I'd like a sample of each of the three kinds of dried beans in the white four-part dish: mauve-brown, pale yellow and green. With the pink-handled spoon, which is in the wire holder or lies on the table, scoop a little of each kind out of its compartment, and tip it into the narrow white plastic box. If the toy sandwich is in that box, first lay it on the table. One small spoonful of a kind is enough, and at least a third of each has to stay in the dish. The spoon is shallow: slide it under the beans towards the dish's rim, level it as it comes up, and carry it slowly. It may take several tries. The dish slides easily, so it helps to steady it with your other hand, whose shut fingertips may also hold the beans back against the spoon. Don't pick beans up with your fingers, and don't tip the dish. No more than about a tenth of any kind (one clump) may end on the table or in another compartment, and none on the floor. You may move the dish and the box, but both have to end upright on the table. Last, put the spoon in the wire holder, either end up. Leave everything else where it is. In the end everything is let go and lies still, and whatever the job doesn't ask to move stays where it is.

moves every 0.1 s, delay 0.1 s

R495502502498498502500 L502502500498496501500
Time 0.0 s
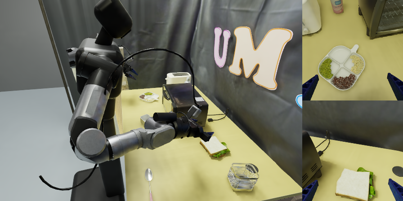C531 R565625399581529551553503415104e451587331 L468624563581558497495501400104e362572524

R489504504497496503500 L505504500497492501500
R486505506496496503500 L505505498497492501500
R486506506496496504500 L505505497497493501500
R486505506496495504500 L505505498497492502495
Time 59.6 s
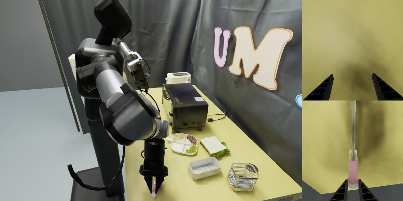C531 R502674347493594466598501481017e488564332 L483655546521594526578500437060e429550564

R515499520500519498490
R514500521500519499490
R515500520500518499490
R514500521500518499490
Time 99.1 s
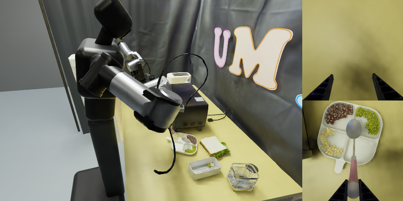C531 R527647422534594505497506400017e509571354 L483655546521594526578500437060e429550564

R509494511500503503490
R506496511500502506490
R509494511500503504490
R507495509500502503490
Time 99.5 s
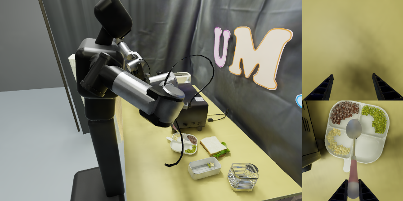C531 R529645427527596503493506400017e512570360 L483655546521594526578500437060e429550564

R505496508500501503490
R505497507500502503490
R504497507500502503490
R505497506
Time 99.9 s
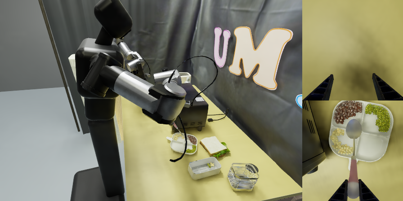C531 R531644430523597503490505401017e514570363 L483655546521594526578500437060e429550564

R505497506500501502490
R502498504
R502498502e502495501
Re502495500
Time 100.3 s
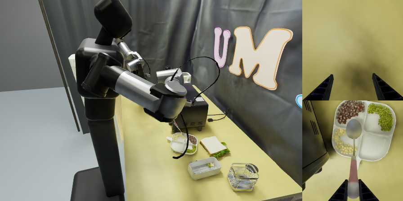C531 R531643431521598503490505401017e515570365 L483655546521594526578500437060e429550564

hold
hold
hold
R503507500
R504512500500501500490
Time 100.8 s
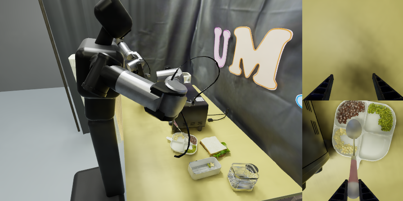C531 R532645431521598503489505401017e515570365 L483655546521594526578500437060e429550564

R502513500
R502510500500501501490
R501508500
R501507500
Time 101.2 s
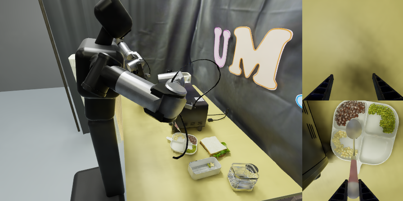C531 R533648431521598502488505401017e515571366 L483655546521594526578500437060e429550564

R500508501
R500508500
R499507500
R499504500
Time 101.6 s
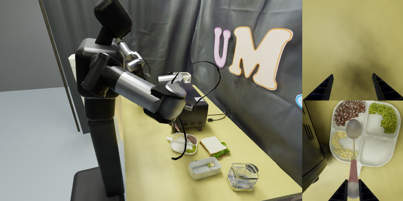C531 R534651431521598502488505401017e514572366 L483655546521594526578500437060e429550564

R498502500
hold
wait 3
R497507500499500494490
R495513500499500487490
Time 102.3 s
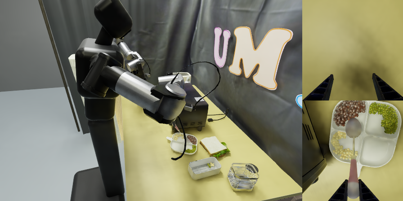C531 R534653431528596502487505401017e514575366 L483655546521594526578500437060e429550564

R490515501499499487490
R491515501498499488490
R496511500498499491490
R499508500499499494490
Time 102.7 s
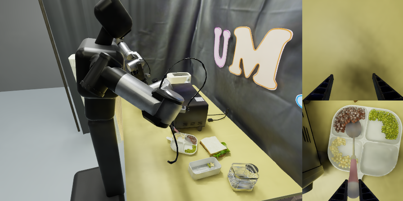C531 R532658431542591500488505401017e512579368 L483655546521594526578500437060e429550564

R503506499500500495490
R504505499500500496490
R501506499498498494490
R498508498496496491490
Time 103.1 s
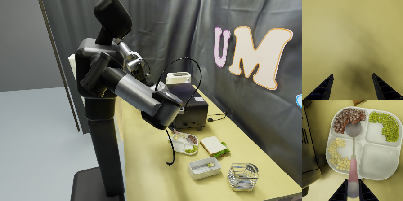C531 R533661431551586499491505401017e511583369 L483655546521594526578500437060e429550564

R494511494495493490490
R492511492494491488490
R491511488495490488490
R490512486497488488490e493506493
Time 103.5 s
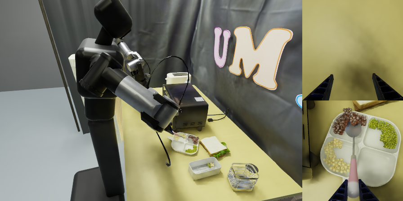C531 R531664428564577501503499400017e508587369 L483655546521594526578500437060e429550564

R491510482498488489490
R491508482498488490490
R495505489499493495490
R495501490500494498490e490500480
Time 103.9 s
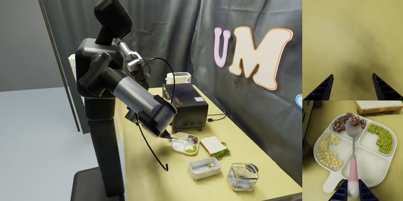C531 R528668422573568510517496402017e505588364 L483655546521594526578500437060e429550564

R498494491501492496490e488497474
R495497488500494498490
R494491493501495499490
R494484495501495499490
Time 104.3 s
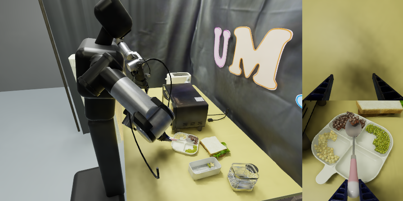C531 R527665418575564518526496404017e502587356 L483655546521594526578500437060e429550564

R496490498500497499490e491498486
R499496500e492503492
hold
R502498500
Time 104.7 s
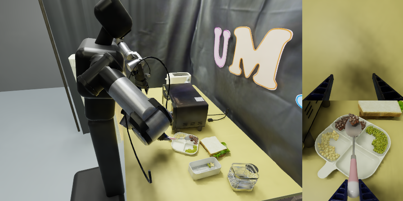C531 R525663417574564520529496404017e500586353 L483655546521594526578500437060e429550564

R502498501
R502498501
R501498501
R501499500
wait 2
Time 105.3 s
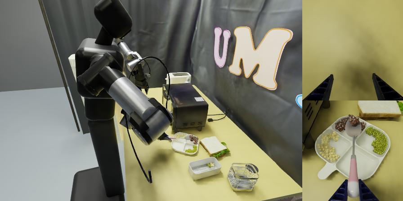C531 R526663417575564520529496404017e500585352 L483655546521594526578500437060e429550564

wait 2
R501500496500499500490
R501500492500498500490
R500502487500499498490
R499505486500499496490e483505486
R498506481499501497490e481504484
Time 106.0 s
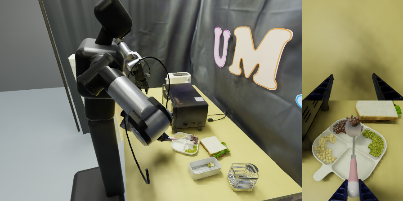C531 R526663414576561522531496405017e498583349 L483655546521594526578500437060e429550564

R499503479499504499490
R500500481499504500490
R500499481500503500490
R500498481500503500490e488494486
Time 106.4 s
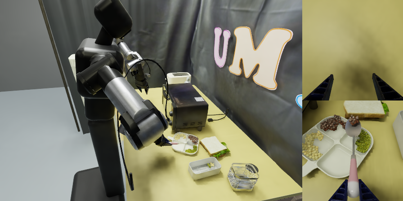C531 R527663406578560518526495404017e494583344 L483655546521594526578500437060e429550564

R499499481500503500490e487495486
R499499481500504500490
R499499481500504500490
R500499482500503500490
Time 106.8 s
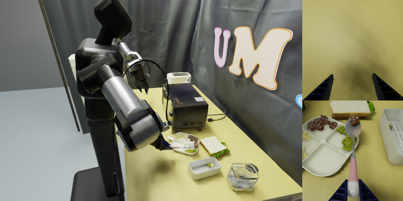C531 R527663398579559514521495402017e490579339 L483655546521594526578500437060e429550564

R500499482500503500490
R499499482500503500490
R499499481500503500490
R499500481500503500490
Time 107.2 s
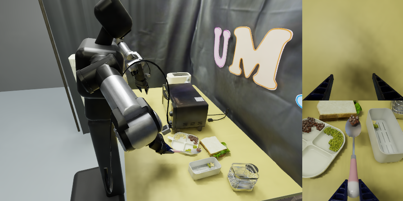C531 R528662390580559510516495402017e488576336 L483655546521594526578500437060e429550564

R499500482500503500490e491494492
R499500481499504500490e491494492
R501499480499504499490
R501499480500503500490
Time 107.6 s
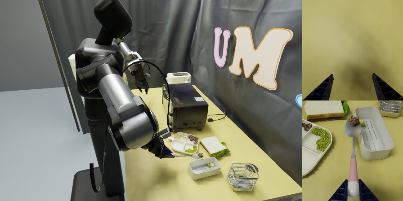C531 R528661382581558506511495401017e486572332 L483655546521594526578500437060e429550564

R501499480500503500490
R501498484499503504490
R501498488499502508490
R506493497500501512490
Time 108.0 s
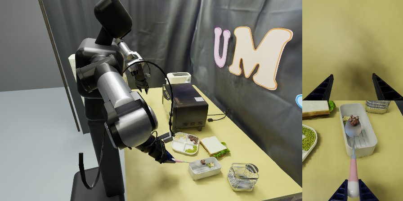C531 R528661375575566502507494400017e486563330 L483655546521594526578500437060e429550564

R507492501500500516490
R511486505501499516490
R512484503501500517490
R514481504500500517490
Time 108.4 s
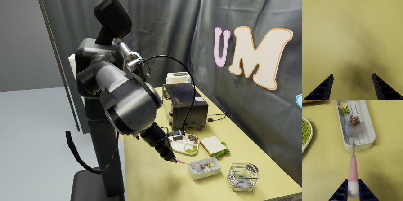C531 R530657375553585501508496400017e489549330 L483655546521594526578500437060e429550564

R517478504500499516490
R520478503500500515490
R521480501499501516490
R521478501499500516490
